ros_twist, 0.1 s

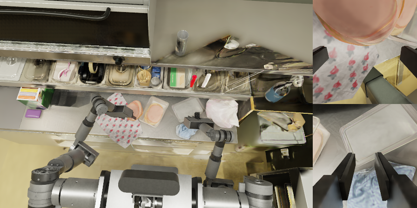R 453 -212 115, 56 25 -79, 8 -97 -25, 21. L 431 176 95, -2 -46 -89, -10 -88 46, 80. Camera 37 -19 1315, 38 2 -92, 7 -100 0

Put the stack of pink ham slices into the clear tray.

right_twist: {linear: {x: 0.000, y: 0.000, z: 0.000}, angular: {x: 0.00, y: 0.00, z: 0.00}}
right_gripper: {position: 0.020}
left_twist: {linear: {x: -0.010, y: -0.015, z: -0.041}, angular: {x: 0.05, y: 0.00, z: 0.03}}
left_gripper: {position: 0.080}
